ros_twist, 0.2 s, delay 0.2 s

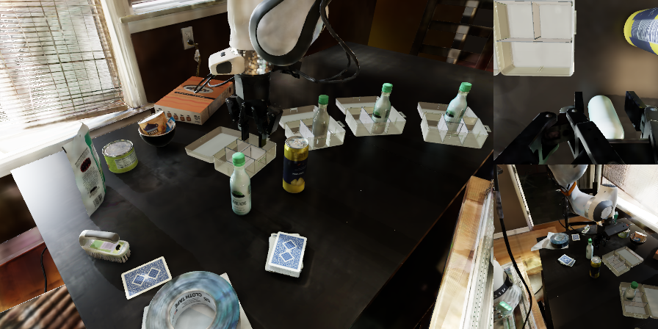R 561 -3 156, 1 1 -100, -100 1 -1, 46. Camera 195 495 546, 49 -63 -60, -80 -60 -3

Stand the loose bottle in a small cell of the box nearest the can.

twist: {linear: {x: -0.018, y: 0.082, z: 0.041}, angular: {x: 0.01, y: 0.01, z: 0.00}}
gripper: {position: 0.050}
